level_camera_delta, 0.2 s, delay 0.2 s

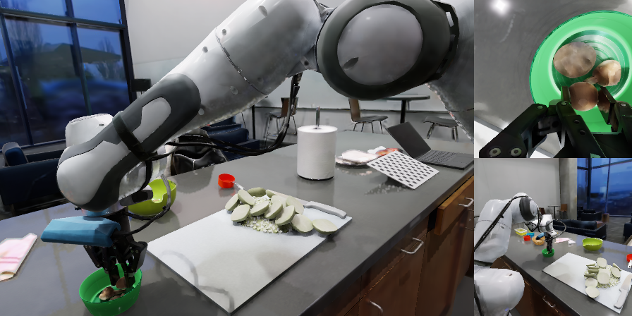R -260 394 513, 3 100 1, -97 3 25, 35. Camera 429, -1 26 97, 100 4 0

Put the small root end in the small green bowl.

R491507500499500503512
